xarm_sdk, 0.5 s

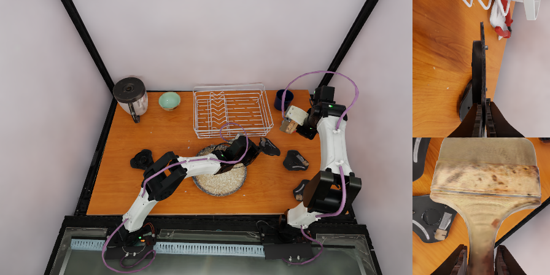R 356 -395 221, 40 -10 -91, 74 -54 39, 18. L 330 -235 101, 46 -76 -46, 24 -39 89, 2. Camera -155 -12 967, 54 1 -84, -1 -100 -2
right.set_servo_cartesian([356.4, -394.9, 221.2, 156.7, -8.3, 57.3])
right.set_gripper_position(175)
left.set_servo_cartesian([329.9, -235.2, 100.7, 117.3, 0.0, 31.4])
left.set_gripper_position(20)

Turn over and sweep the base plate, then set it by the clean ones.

right.set_servo_cartesian([356.3, -395.0, 221.0, 156.7, -8.2, 57.2])
right.set_gripper_position(0)
left.set_servo_cartesian([327.0, -233.1, 48.2, 124.3, 0.2, 31.5])
left.set_gripper_position(0)
